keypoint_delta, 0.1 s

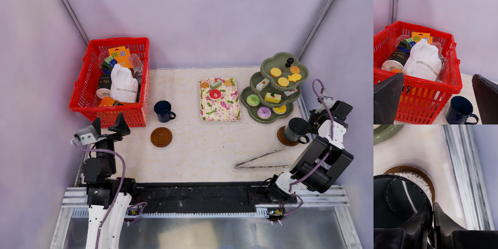R 526 849 450, 18 78 60, 96 0 -28, 7. L -297 608 375, -15 -31 94, 97 -25 8, 86. Camera 954, -3 87 49, 100 4 0

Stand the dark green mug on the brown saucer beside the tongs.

R497514499504505493491506496 L500500500499500500499500500
